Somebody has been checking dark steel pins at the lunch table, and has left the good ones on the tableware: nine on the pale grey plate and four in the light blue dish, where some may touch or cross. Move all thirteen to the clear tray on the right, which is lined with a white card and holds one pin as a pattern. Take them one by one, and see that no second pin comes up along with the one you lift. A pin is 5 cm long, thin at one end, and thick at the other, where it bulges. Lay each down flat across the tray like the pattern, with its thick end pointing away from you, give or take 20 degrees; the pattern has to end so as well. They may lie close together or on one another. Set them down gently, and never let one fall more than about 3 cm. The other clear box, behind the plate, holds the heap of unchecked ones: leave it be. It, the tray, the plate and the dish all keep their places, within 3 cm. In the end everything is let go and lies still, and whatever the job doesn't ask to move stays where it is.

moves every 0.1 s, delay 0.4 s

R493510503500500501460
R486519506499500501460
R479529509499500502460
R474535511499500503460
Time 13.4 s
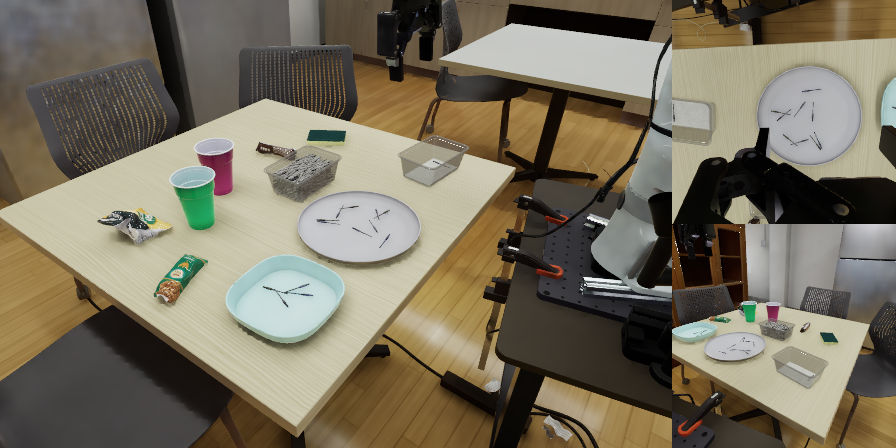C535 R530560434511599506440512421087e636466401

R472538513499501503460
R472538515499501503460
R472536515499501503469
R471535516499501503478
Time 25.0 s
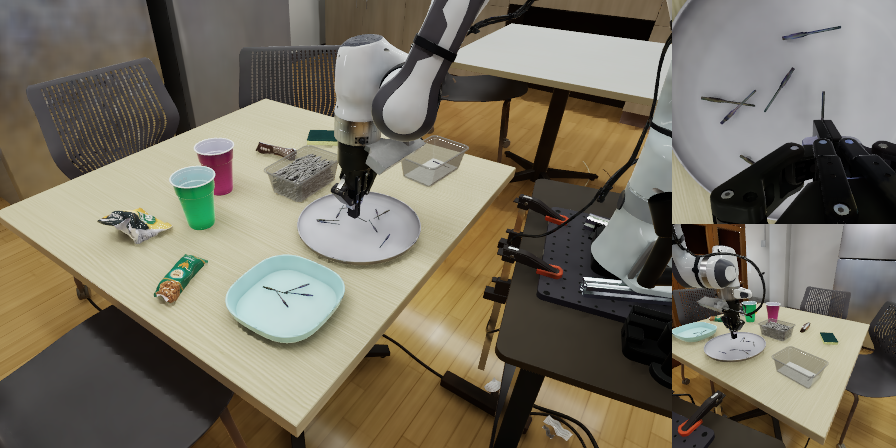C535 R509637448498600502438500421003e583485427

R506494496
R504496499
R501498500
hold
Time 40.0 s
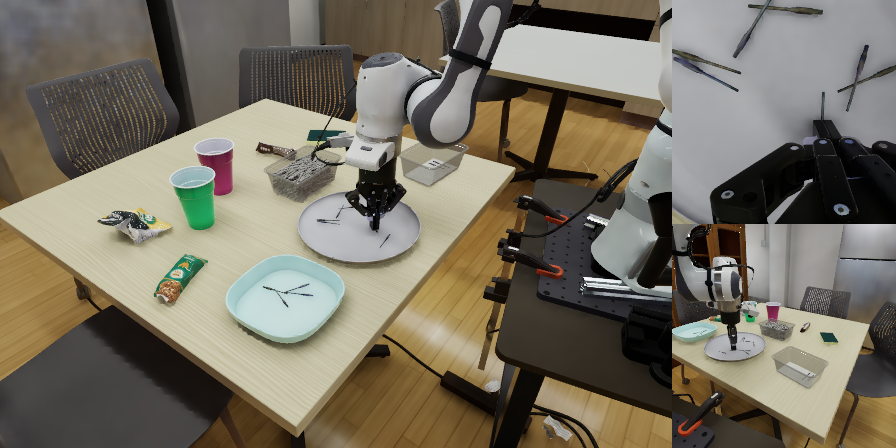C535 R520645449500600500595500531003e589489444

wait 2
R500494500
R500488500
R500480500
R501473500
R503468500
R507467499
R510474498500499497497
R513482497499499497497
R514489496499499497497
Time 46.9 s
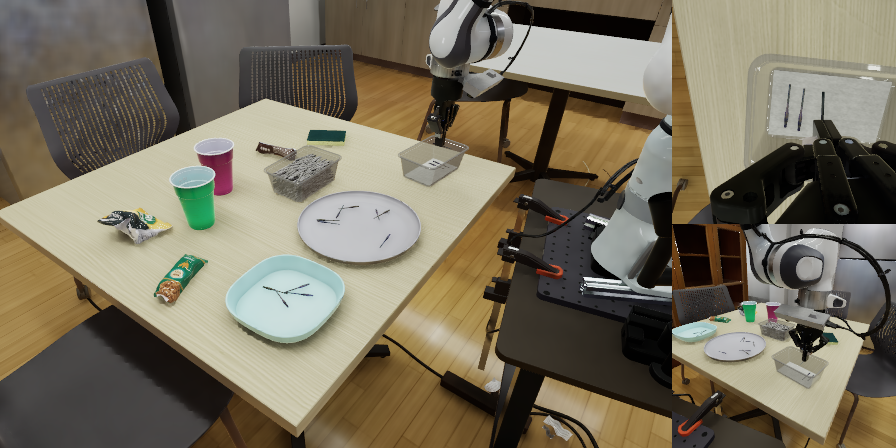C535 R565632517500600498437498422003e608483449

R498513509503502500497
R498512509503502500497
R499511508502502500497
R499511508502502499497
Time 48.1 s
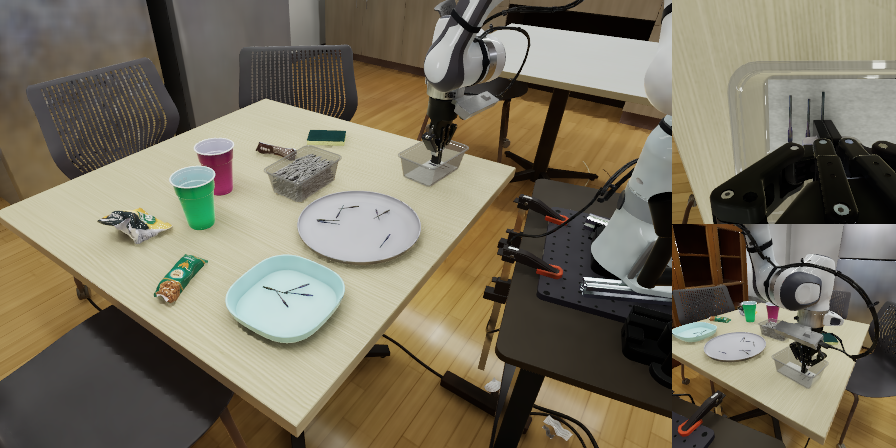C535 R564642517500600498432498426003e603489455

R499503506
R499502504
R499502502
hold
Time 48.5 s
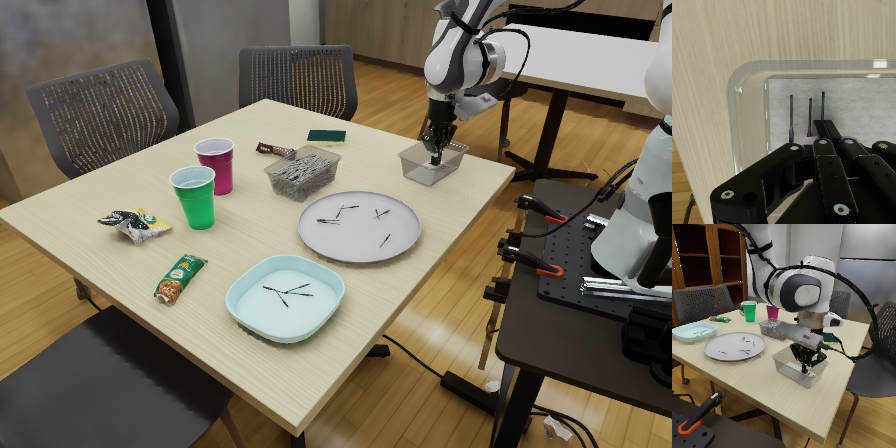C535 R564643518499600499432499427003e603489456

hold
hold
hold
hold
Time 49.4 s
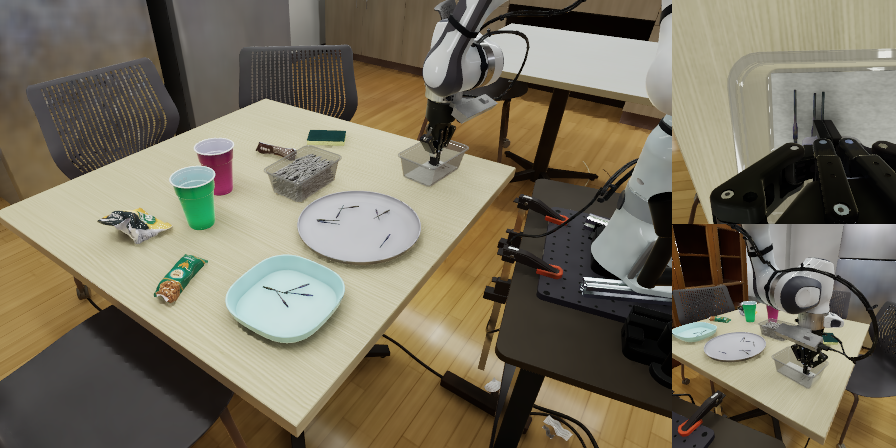C535 R563644519500600500431500428003e602490456

hold
hold
hold
hold
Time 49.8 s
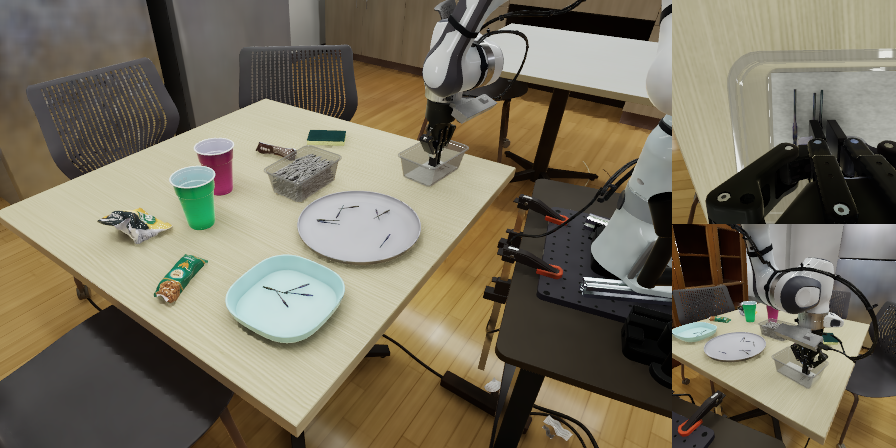C535 R563644519500600501431501427010e602490456

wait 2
R500486499
R500473499
R500459499499504500500
R501450498499507500500
R499448491499512500500
R497449484500515501500
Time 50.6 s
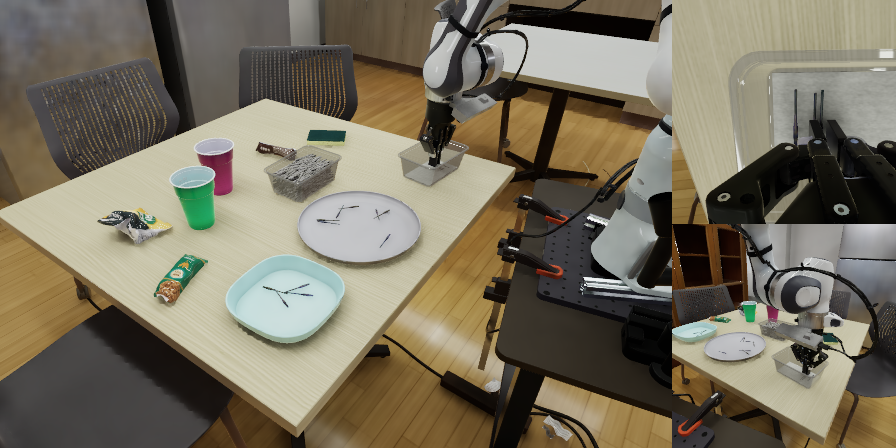C535 R563643519500600501431501427010e602490455

R492461470500516501506
R488471459499517501506
R486485452499517501505
R485495449499518501500
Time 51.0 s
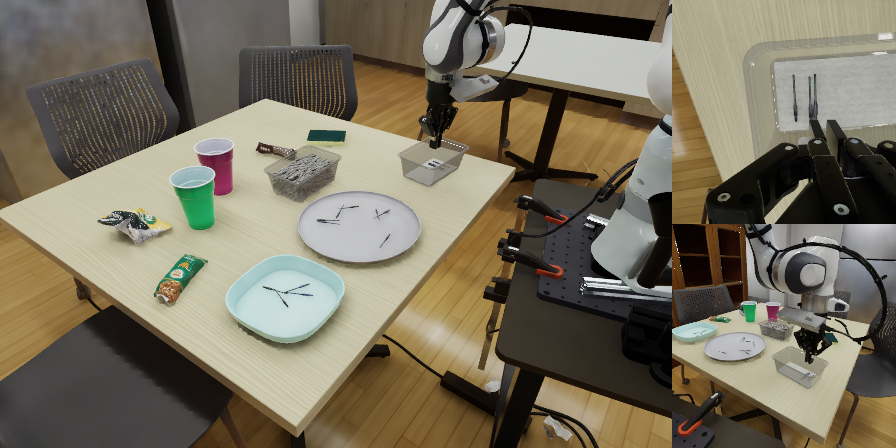C535 R562629521501600501425501434010e605483448

R485501450499518501500
R485503452500518501500
R484504455501518502500
R483504456501518502500
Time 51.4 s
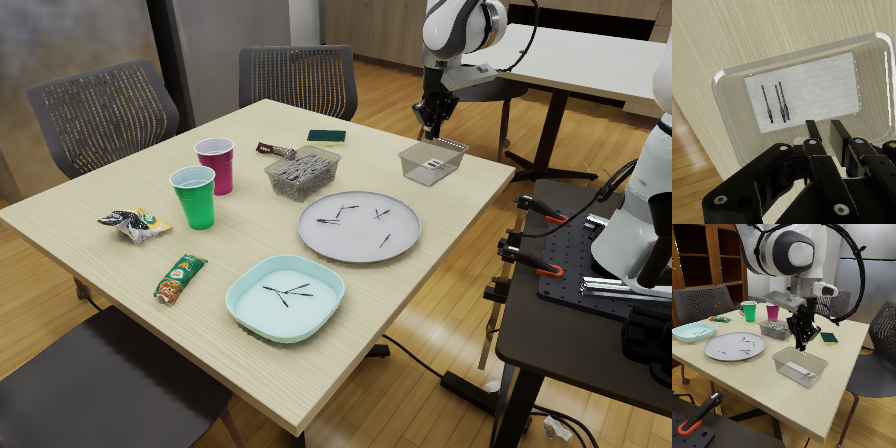C535 R558623511501600501416501446016e607478441

R483504457501518502500
R483503457501519502500
R483503457501519502500
R483503457501519502500
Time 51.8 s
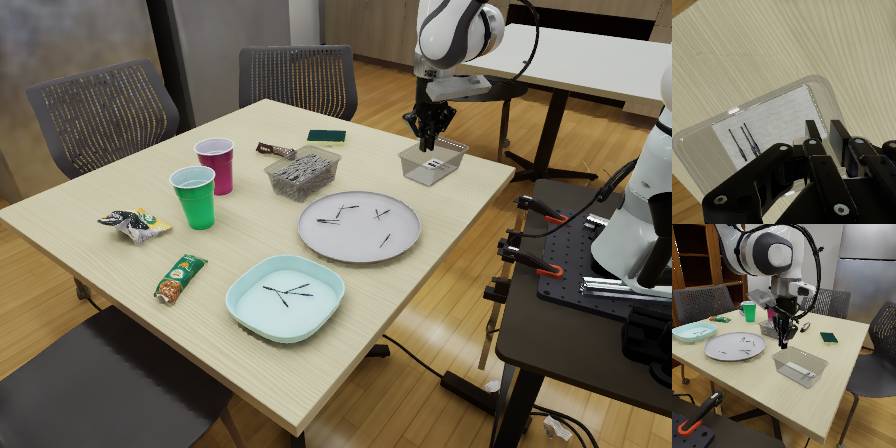C535 R552624496502600499407502464016e605476435

R483503457501518502500
R483504457501518502500
R483504457501518502500
R483504458501518502500
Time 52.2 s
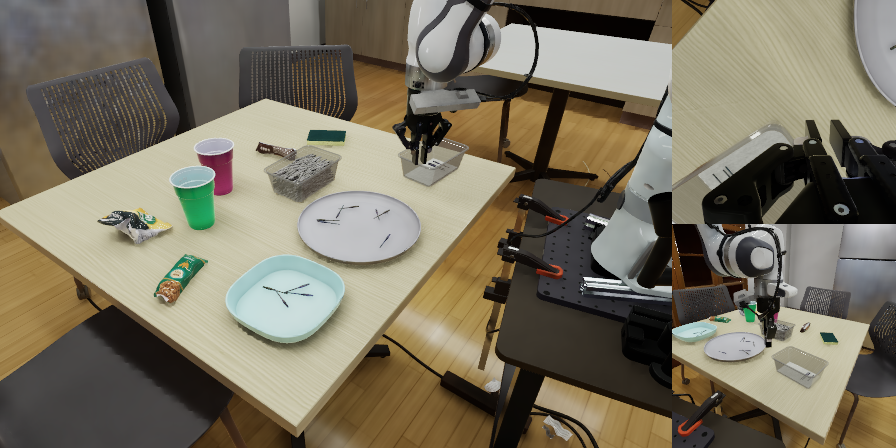C535 R546626483502600499402502482016e603476431

R483504458501518502500
R483504458501518502500
R483504458501518502500
R483505458501518502500
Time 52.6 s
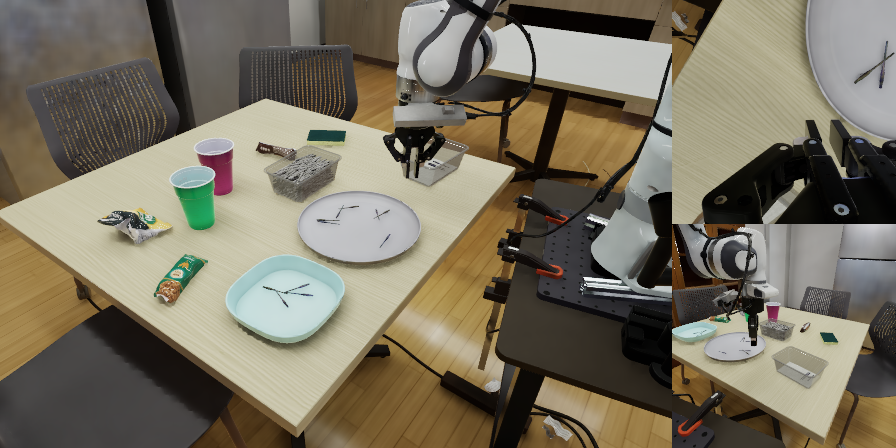C535 R540628470502600499400502499016e601475428

R483507459501518502500
R483509460501518502500
R484514464501517502500
R485519467500517501500
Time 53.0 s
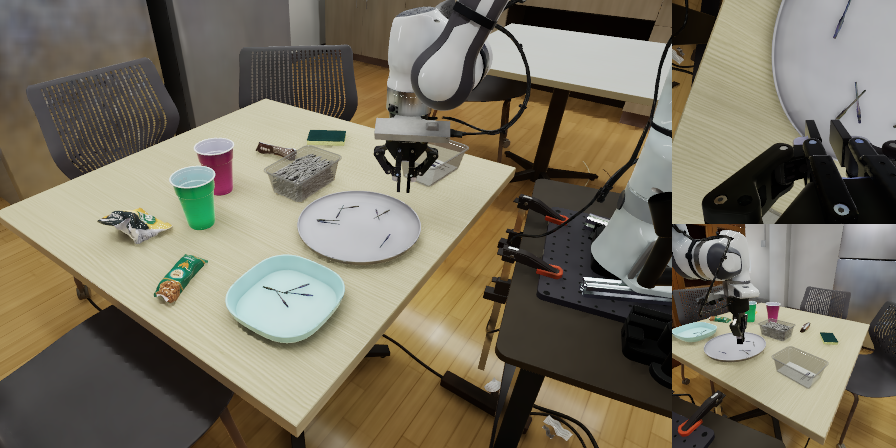C535 R534629457502600499402502518016e598475423

R491518479500512501500
R492522486500511501500
R492523491500510502500
R492520494500509502500
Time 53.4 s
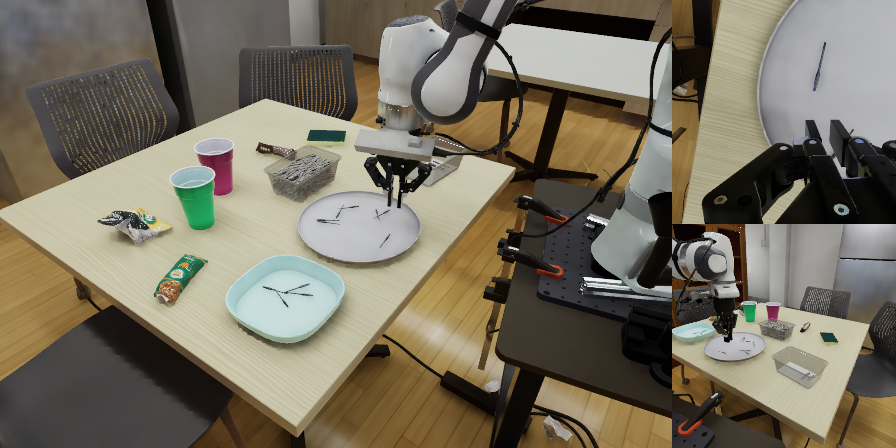C535 R529631445501600500406501534016e595476420

R492521495500507501500
R493520497500506501500
R493519498499505501500
R493516500499504502500
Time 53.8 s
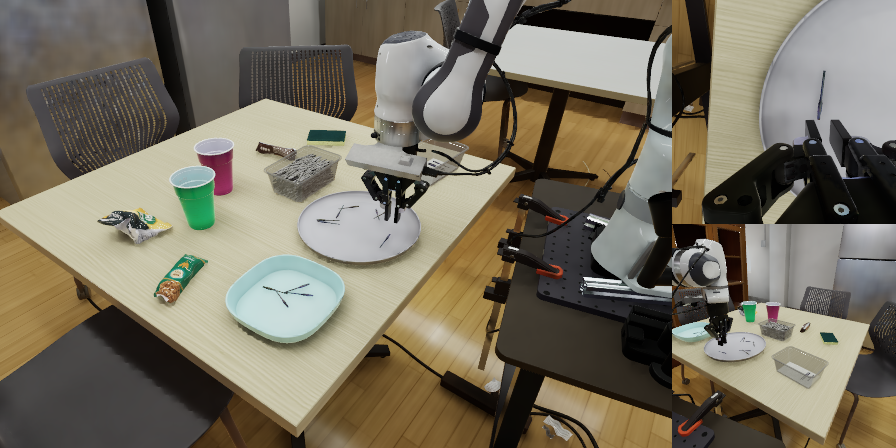C535 R528636440501600500410501543016e591478419

R494515500499503502500
R494514500
R495515500
R495512499
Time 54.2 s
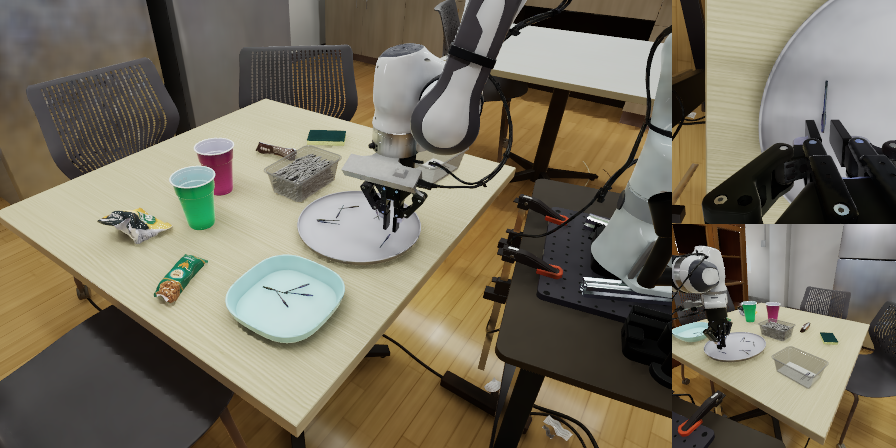C535 R527640439502600500411502546016e587480419

R495512499
R494512499
R494510499
R495508499
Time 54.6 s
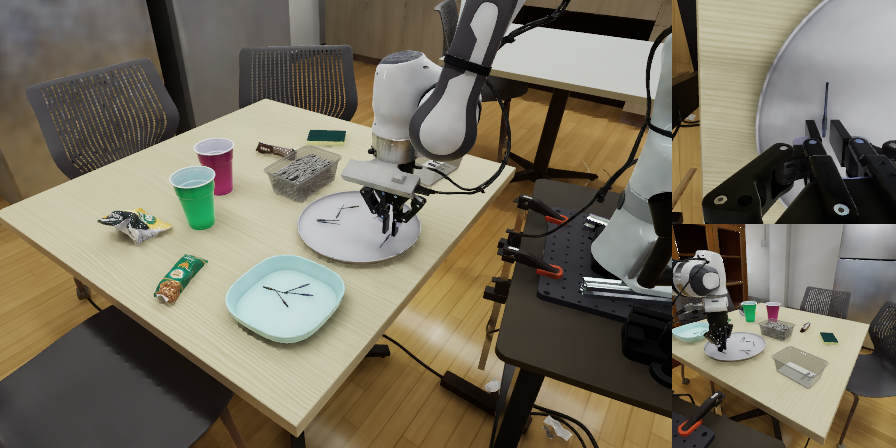C535 R527642440502600501412501547016e585482419

R495506499
R495505498
R495505498
R495505498
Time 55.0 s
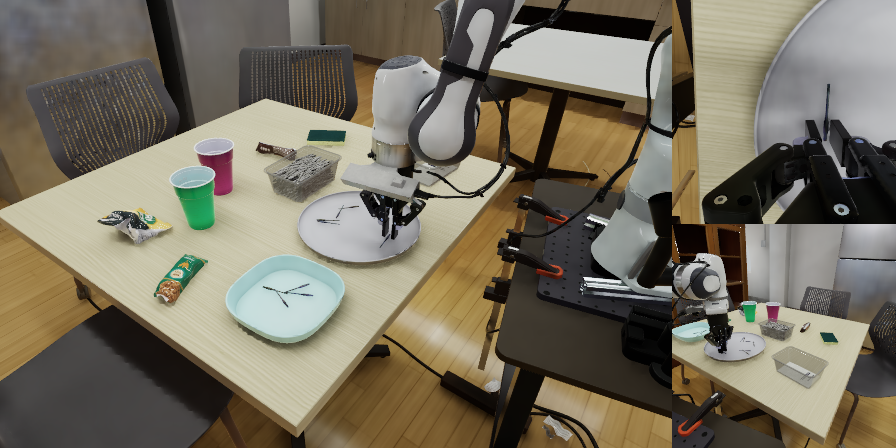C535 R527644440502600501412501547016e583483420

R496504499
R497503500
R499502501
hold
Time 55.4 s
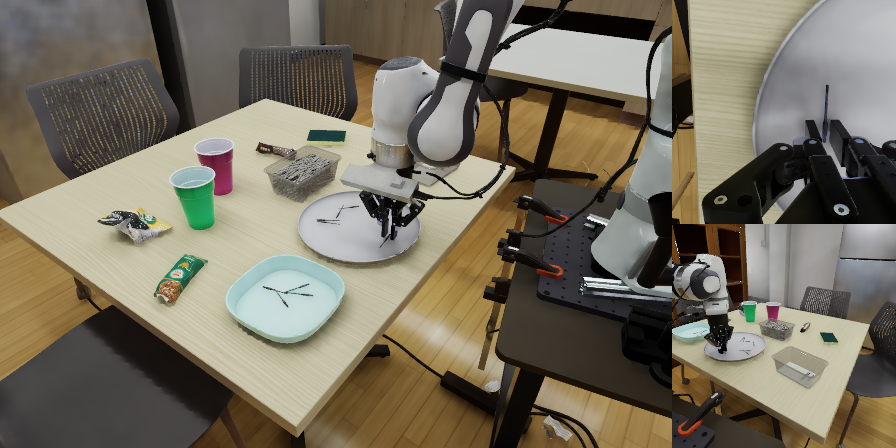C535 R527644439501600500412501548016e583484420

hold
hold
hold
hold
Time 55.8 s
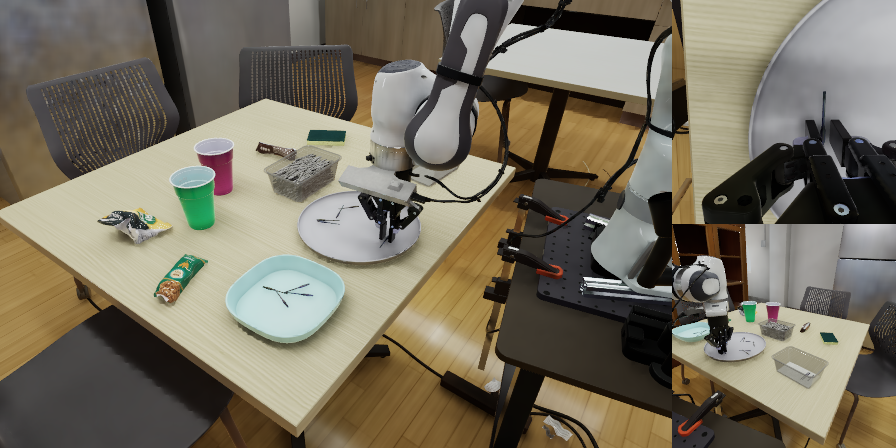C535 R526645439500600500412500548016e582484420

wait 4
R500500500
R500500500500500500485
R500500500500500500485
R500500500500500500487
hold
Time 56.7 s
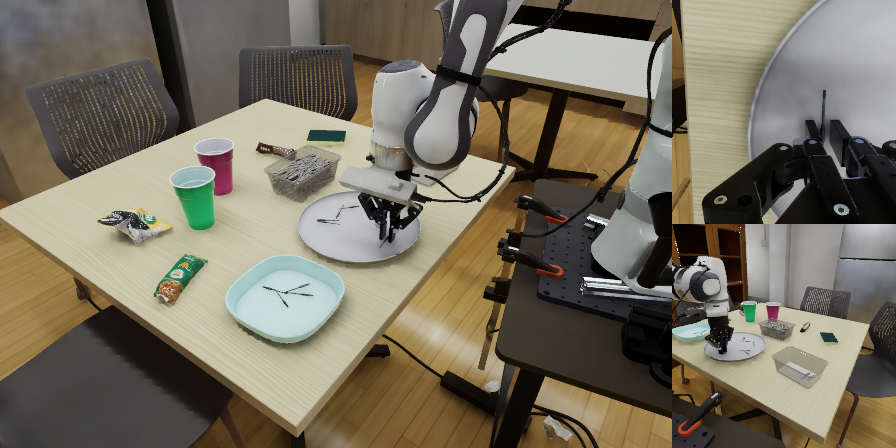C535 R526645439500600500412500548016e582485420

hold
hold
hold
hold
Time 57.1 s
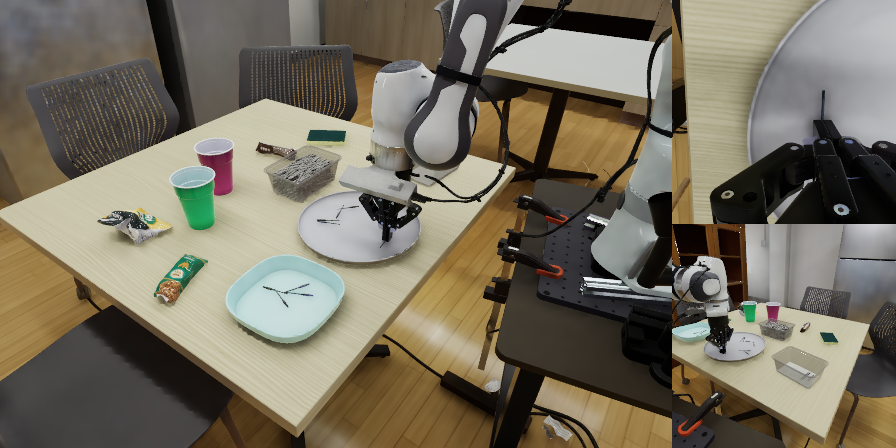C535 R526645439500600500412500548003e582484420

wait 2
R500494500
R500488500
R500480500
R501473500
R504470499
R507468499
R509476498
R511484499
R511491498
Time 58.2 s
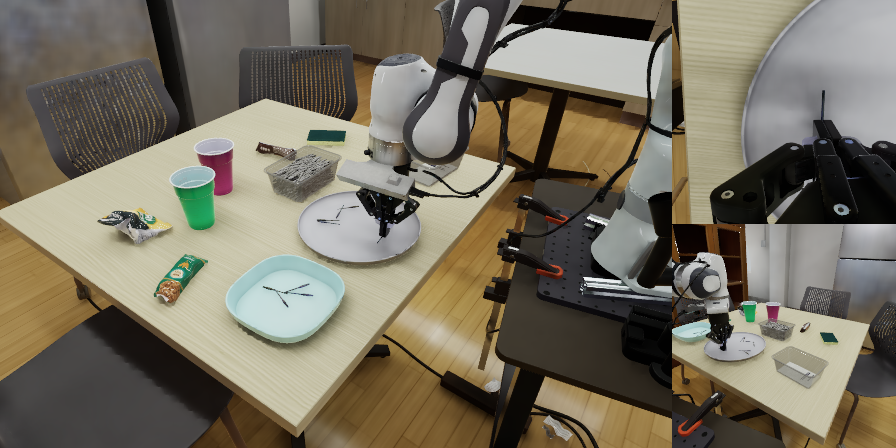C535 R524641440499600500412499548003e585482420

R511495499
R510496499
R509496499
R507496499
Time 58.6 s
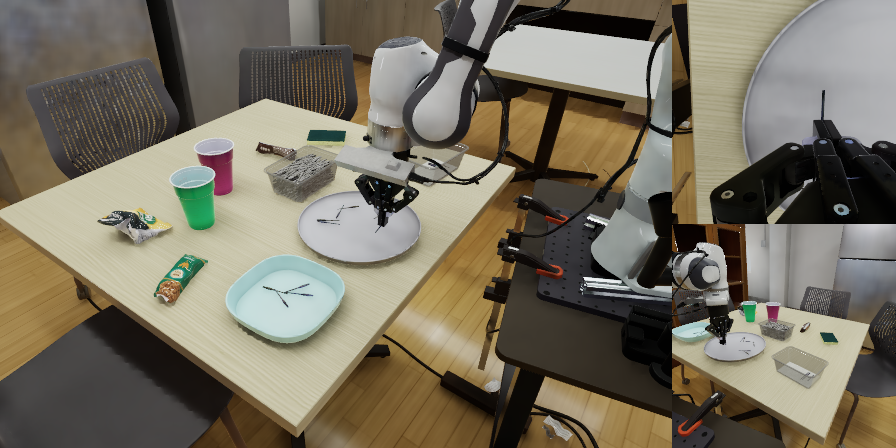C535 R523636440498600499412499548003e589479419

R505496499
R503497500
hold
hold
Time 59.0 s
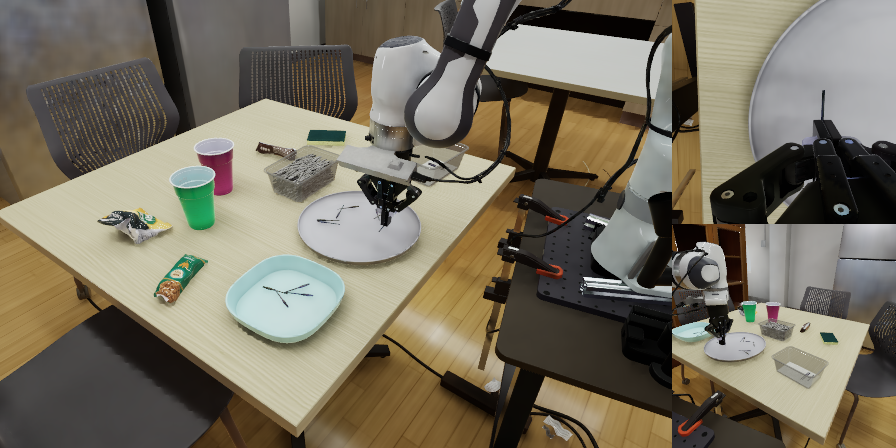C535 R525636440499600499412500548003e589479418

hold
hold
hold
hold
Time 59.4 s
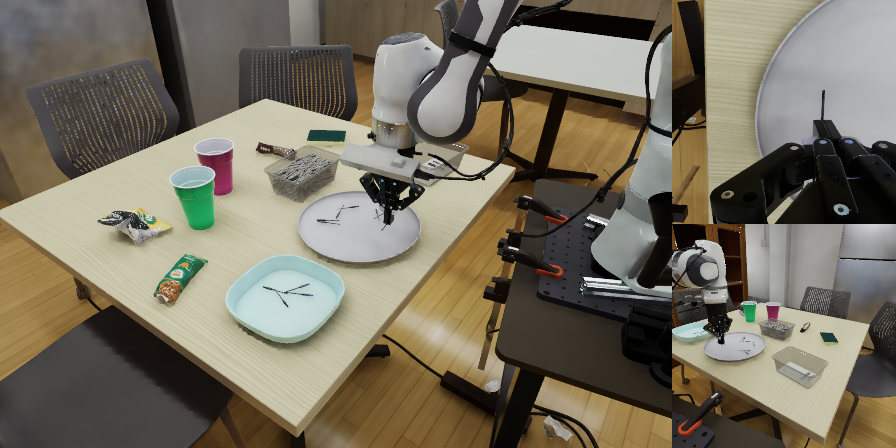C535 R526635439500600499412500547003e591478418

hold
hold
hold
hold
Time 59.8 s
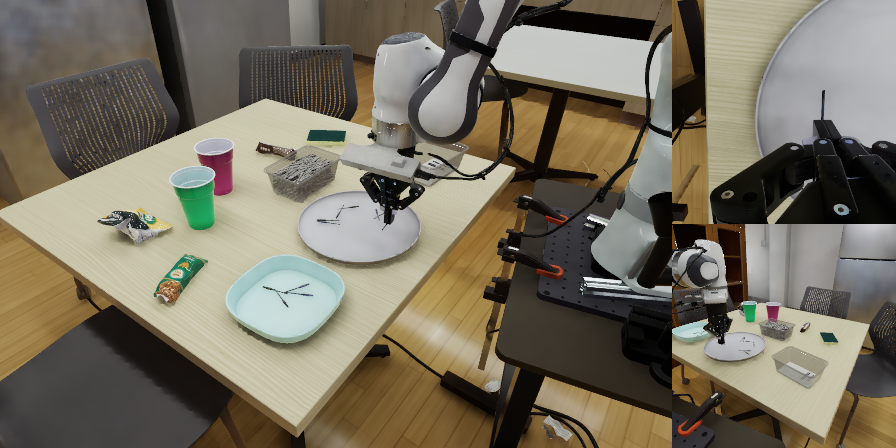C535 R526635439500600500412500548003e591478418

R505499512500495500497
R510497524500490500497
R516495536500485500497
R520492544500482500497
R522490545500480500497
R523488543500479500497
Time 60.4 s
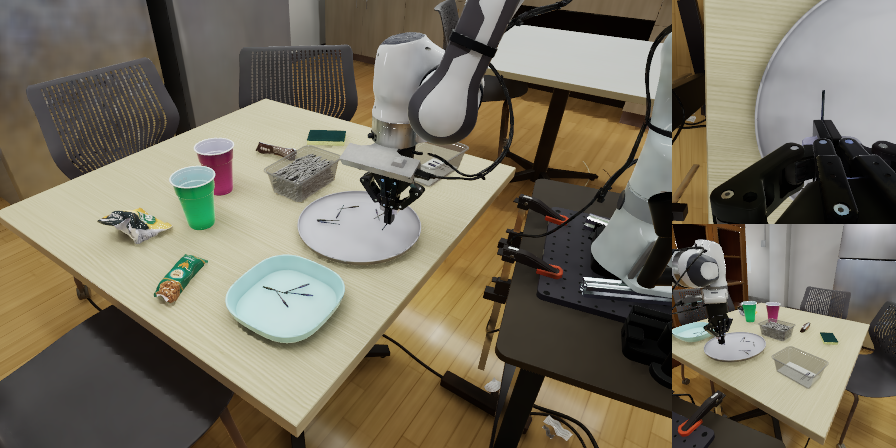C535 R527635441500600500411500546003e591478419

R522487541499478500497
R522487540499478500497
R522487540499478501497
R520487540499478501497
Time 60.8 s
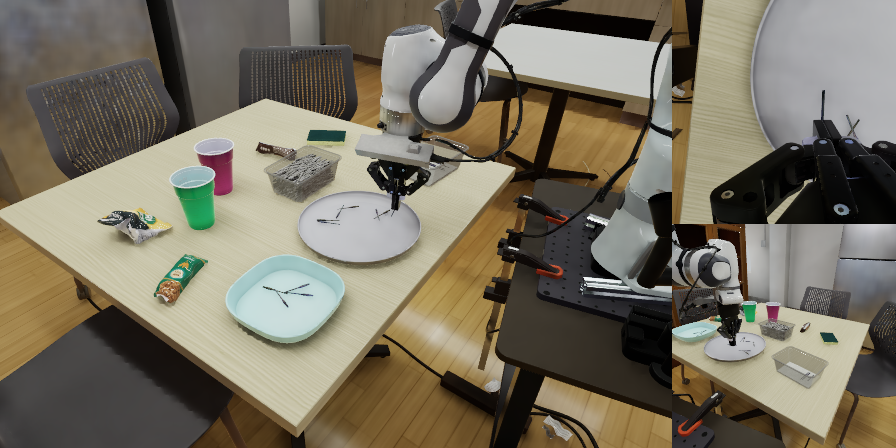C535 R531634453501600501405501532003e593477423

R519488539499478501497
R518488539499478501497
R517488540499478501497
R516488541499478500497
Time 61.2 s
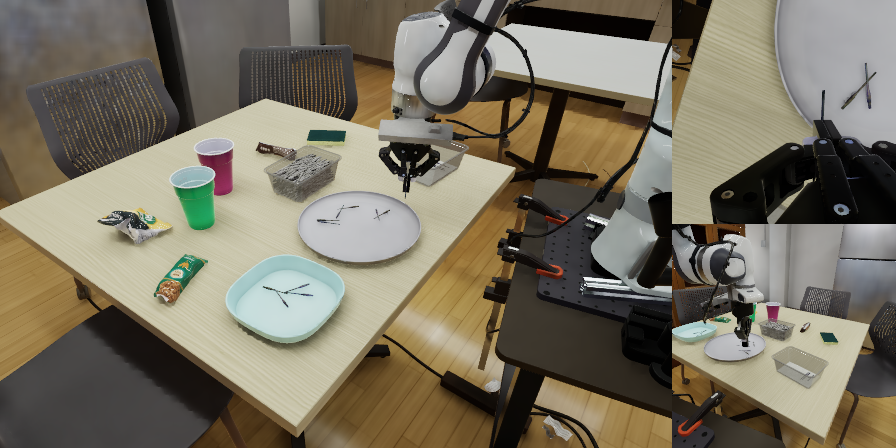C535 R539631468501600501401501511003e599476427

R516489542499478500497
R515489543499478500497
R515489543499478501497
R515490544499477501497
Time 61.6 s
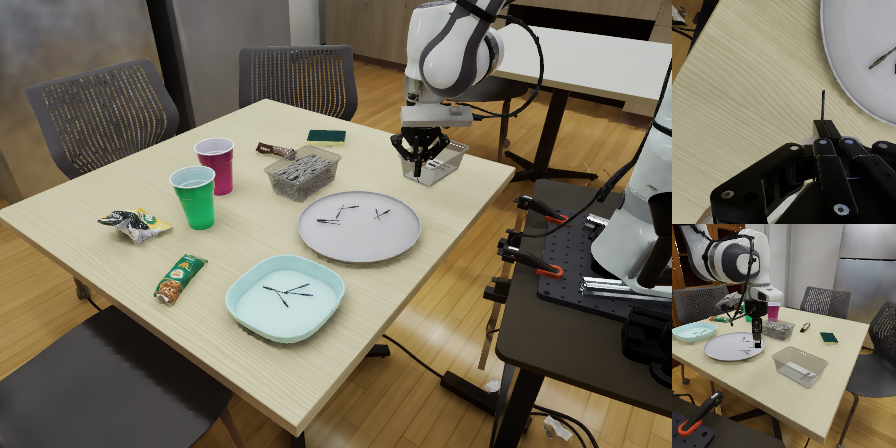C535 R546628480501600500400501491003e603475431

R515491544499477501497
R514491544499478501497
R513493544499478501497
R513496544499478501497
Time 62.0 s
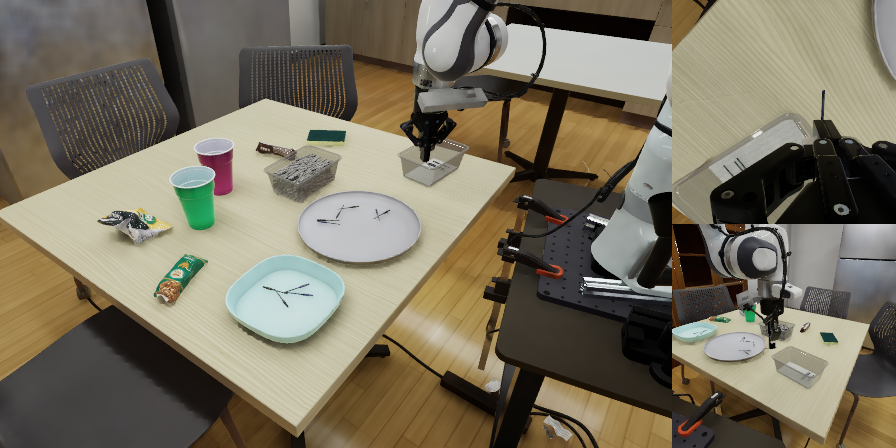C535 R552625493501600500404501471003e606475434

R512505544499478501497
R511514543499478500497
R507528534499478500497
R502538526499479500497
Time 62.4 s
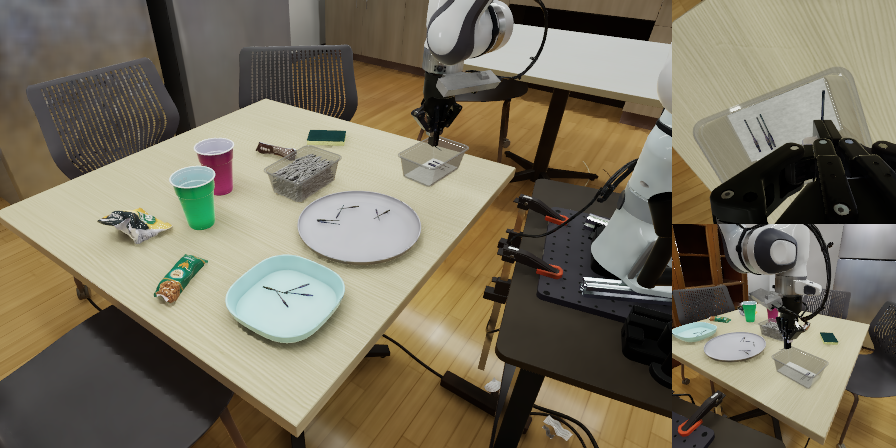C535 R559621506501600501412501452003e608476438

R497533517499485501497
R492533513500488502497
R491531511501490502497
R491525510501492502497
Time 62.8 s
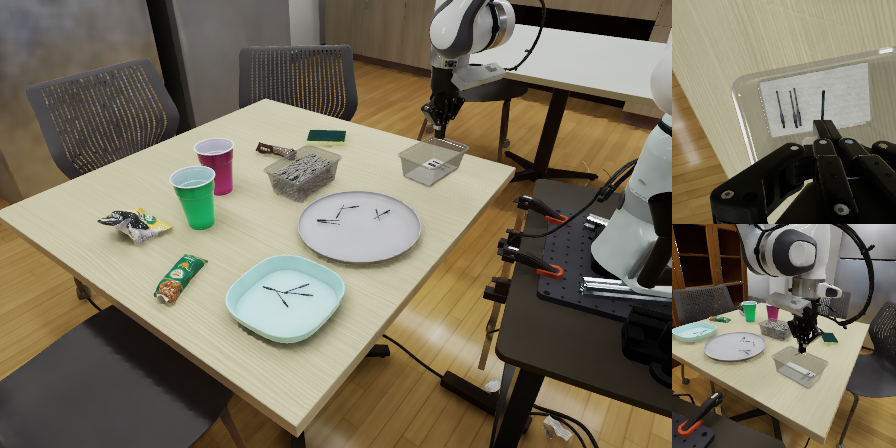C535 R564625515502600500423501436003e608479443

R492524509501494502497
R492521509501496503497
R493520510502497503497
R493515509502497503497
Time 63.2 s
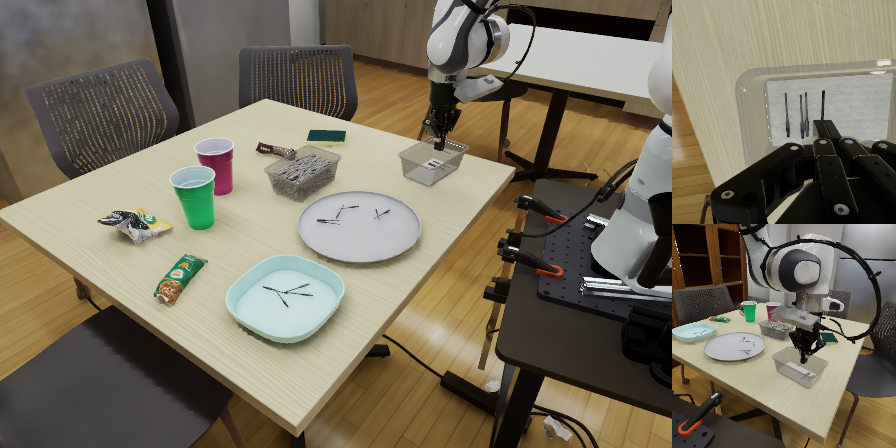C535 R564633516503600499429501430003e605483449

R493514509502497503497
R493513508501498503497
R493513508501498503497
R493512508501498502497
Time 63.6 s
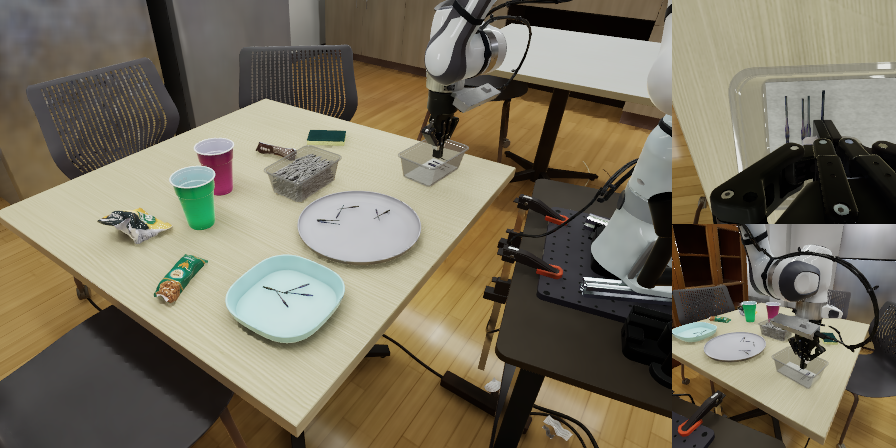C535 R564638516502600499430501429003e604486452

R493512508501498502497
R493512508502498503497
R493510508502498503497
R493508508502498503497
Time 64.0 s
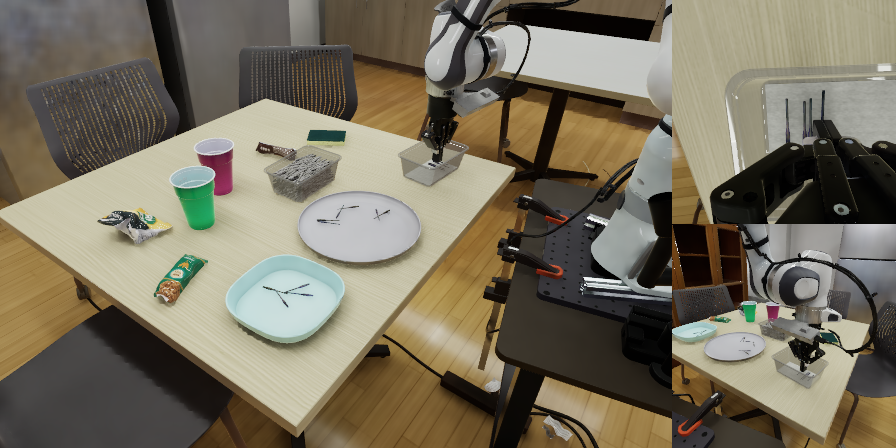C535 R564641516502600499430501429003e603488453

R493506507501498502497
R493505507501498502497
R493505507501498502497
R494505506501498502497
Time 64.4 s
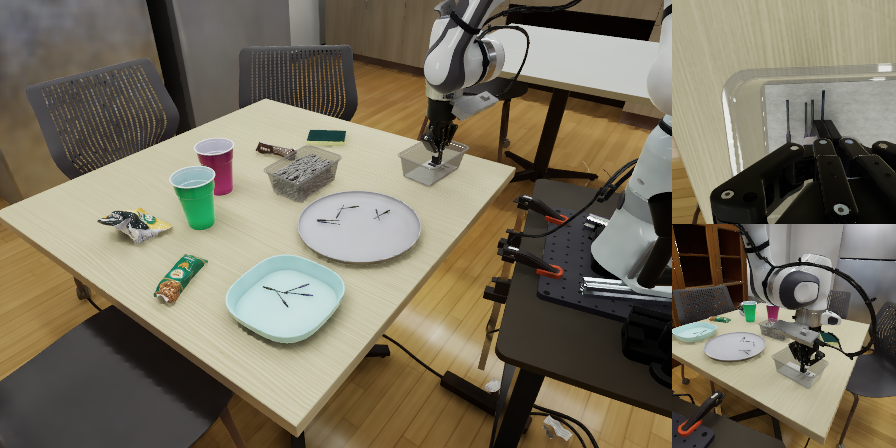C535 R564642516502600499430501429003e602489454

R497504504
R498502502
R499501501
hold
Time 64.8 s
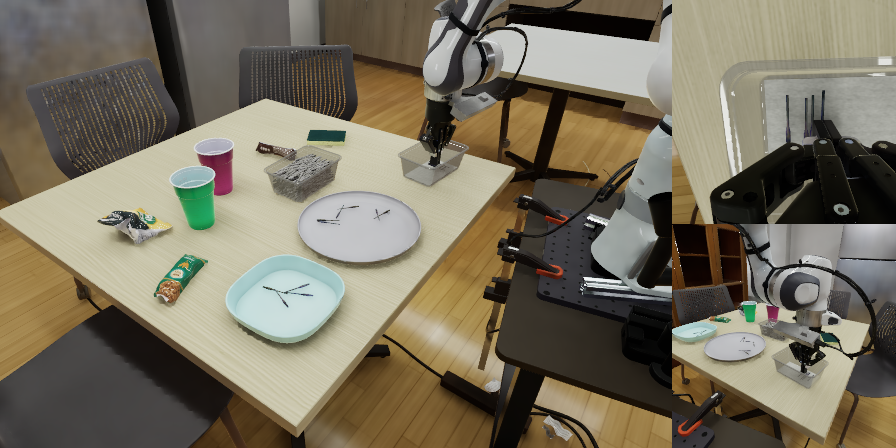C535 R563643517502600499431501428003e602489455

hold
hold
hold
hold
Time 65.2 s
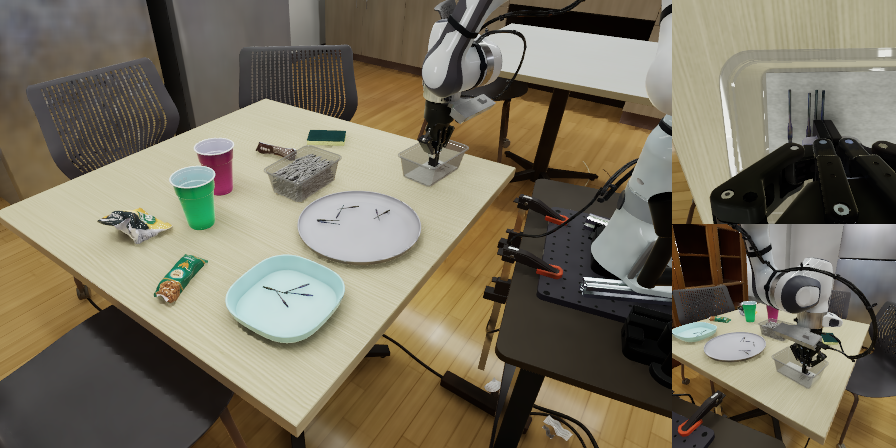C535 R563644518501600500431500427003e602490456

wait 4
R501499499500500500514
R501499499500500500507
R501499499500500500506
hold
hold
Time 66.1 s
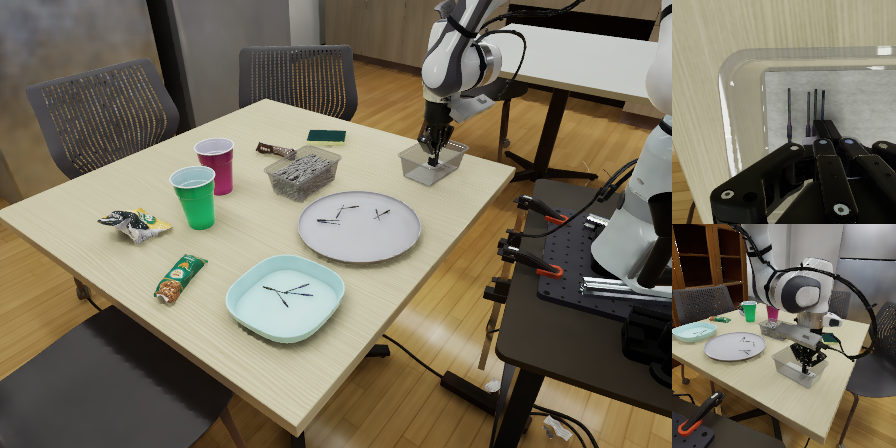C535 R562644519500600500431500427003e602491456

hold
hold
hold
hold
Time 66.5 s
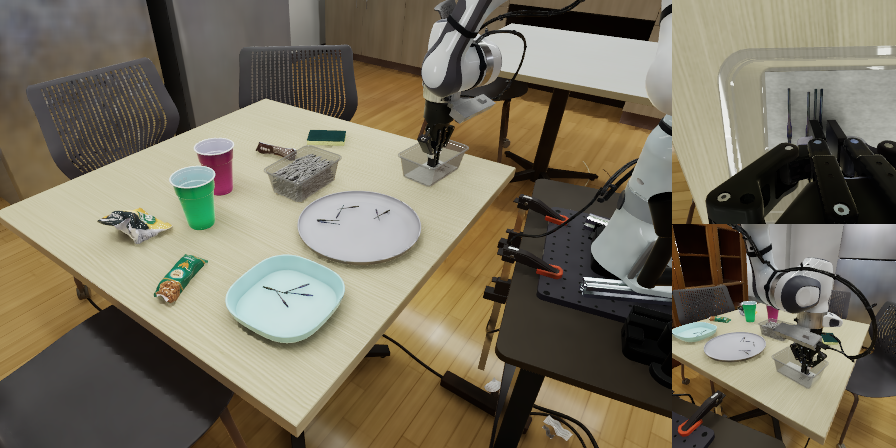C535 R562644519500600500431500427010e602490456

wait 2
R501485499
R500472499
R500458498500494500500
R501450496499487500500
R497449490499480499500
R494451485499476499500
R486463477499474498506
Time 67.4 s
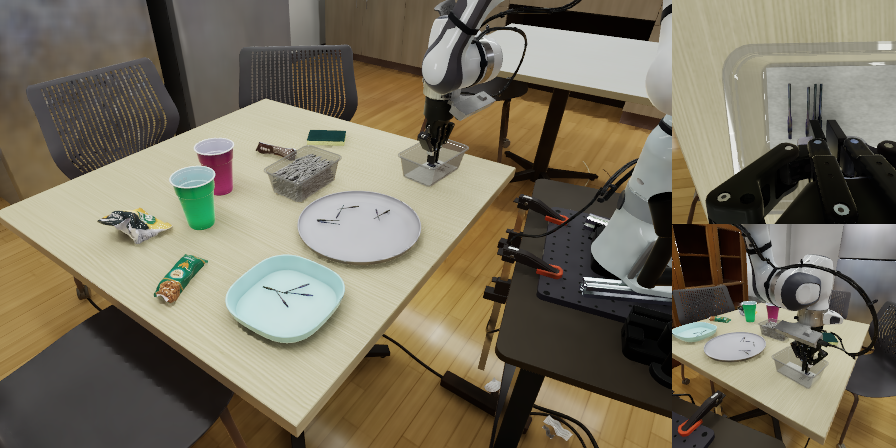C535 R562641519500600501432500427010e603489454

R480474471499472498506
R476488468499471497505
R474498467499471497500
R473504468500471497500
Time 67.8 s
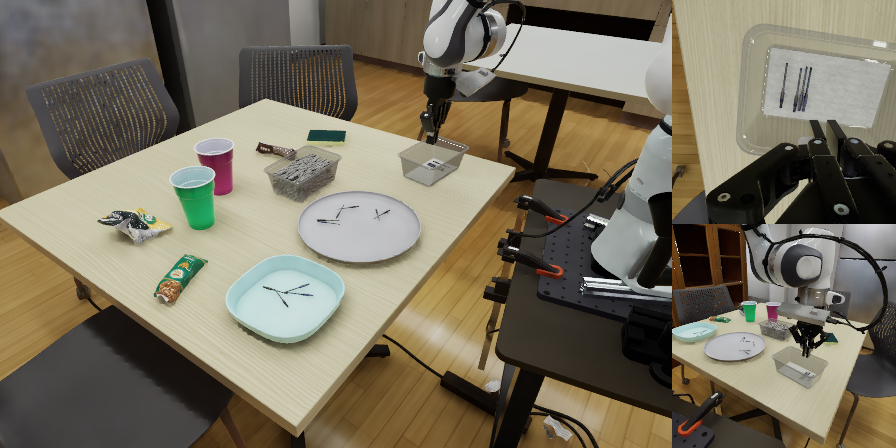C535 R558625517498600501449500414011e607481447

R472506469500471497500
R471507471501471497500
R469508472501471498500
R468509473501471498500
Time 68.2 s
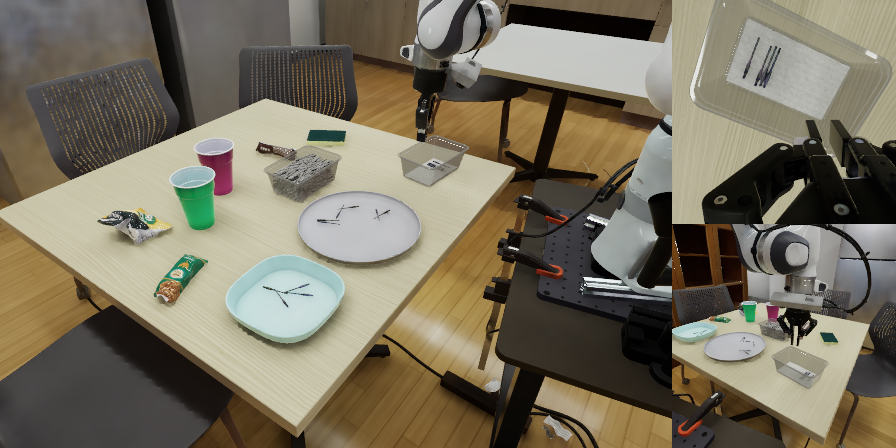C535 R550622508498600500472499404016e608479442

R467511474501471498500
R466512475501471499500
R464512476501471499500
R462512477501471499500
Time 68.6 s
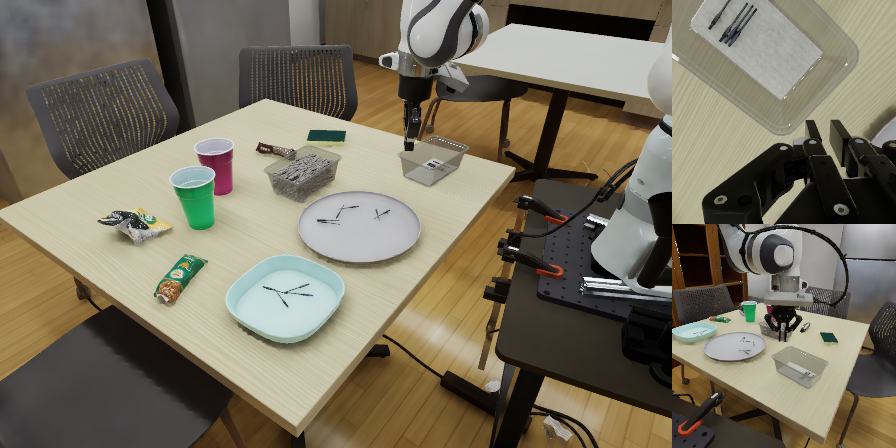C535 R540623497499600499504499400016e605479441

R460512478501471499500
R459512478501471500500
R459513478501471500500
R459513479501471500500
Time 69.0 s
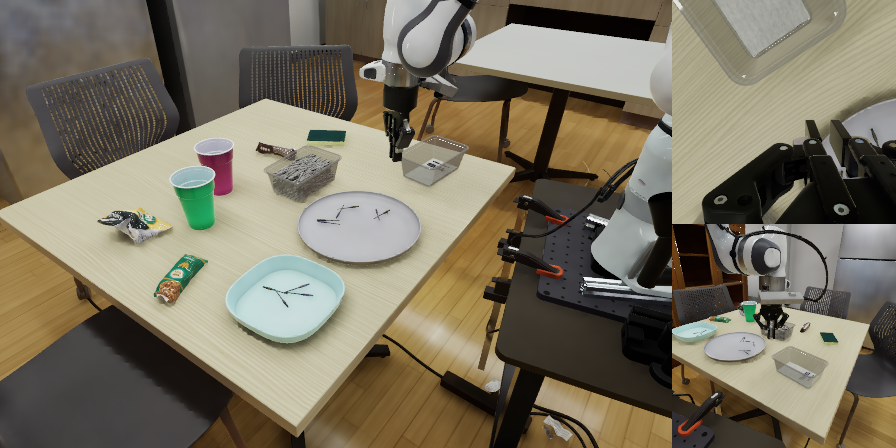C535 R532625487500600499529499404016e602479440

R459513479501472499500
R459514479501472499500
R459514478501471499500
R461518479501472499500
